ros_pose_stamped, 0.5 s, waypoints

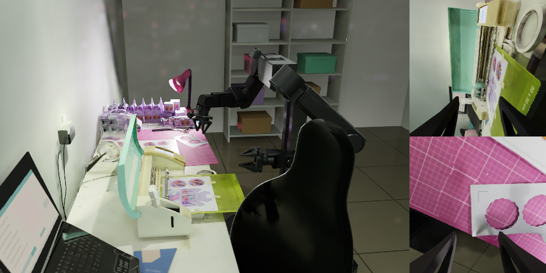R 330 -272 85, 16 8 -98, 54 -84 2, 54. L 190 217 112, 100 0 1, 1 -9 -100, 50. Camera 502 1789 805, -9 -94 -34, -100 9 0
right_pose: {position: {x: 0.3299, y: -0.2716, z: 0.0854}, orientation: {x: -0.955, y: -0.283, z: -0.089, w: 0.017}}
right_gripper: {position: 0.0536}
left_pose: {position: {x: 0.1902, y: 0.2169, z: 0.1123}, orientation: {x: -0.520, y: 0.476, z: -0.522, w: 0.481}}
left_gripper: {position: 0.0498}

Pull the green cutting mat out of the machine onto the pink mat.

right_pose: {position: {x: 0.3283, y: -0.2729, z: 0.0834}, orientation: {x: -0.954, y: -0.287, z: -0.086, w: 0.018}}
right_gripper: {position: 0.0550}
left_pose: {position: {x: 0.1791, y: 0.2232, z: 0.0431}, orientation: {x: -0.501, y: 0.502, z: -0.500, w: 0.497}}
left_gripper: {position: 0.0502}
